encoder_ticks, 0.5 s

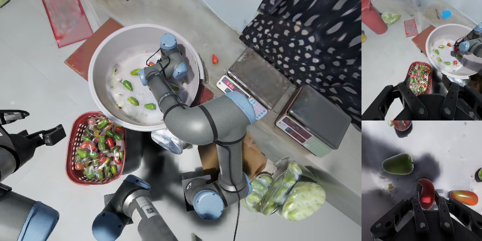R joints -75 -135 -82 -54 90 -136, 727 -151 9, -1 0 -100, 50 86 0, 45. L joints -44 -53 -110 -84 71 40, 370 273 473, 48 4 -87, 2 -100 -4, 87. Camera 251 -68 987, 16 -11 -98, -17 -98 8
1191,510,1121,1437,3074,501,45,1544,1446,799,1088,2861,2508,87

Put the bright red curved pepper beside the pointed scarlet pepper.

1191,527,1126,1413,3074,501,4,1544,1446,799,1088,2861,2508,87
